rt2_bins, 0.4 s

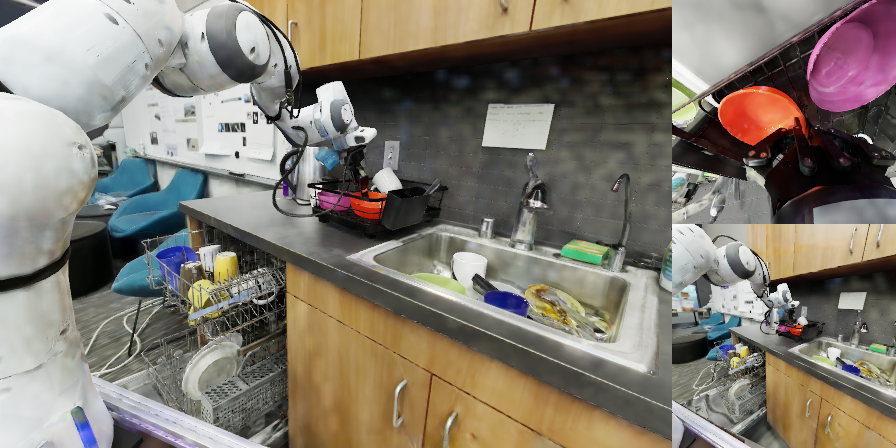R 834 -154 107, 28 -27 -92, 81 58 8, 12. Camera -163 -405 296, 91 31 -27, 33 -94 3

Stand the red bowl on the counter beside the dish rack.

0 122 144 177 118 138 143 255
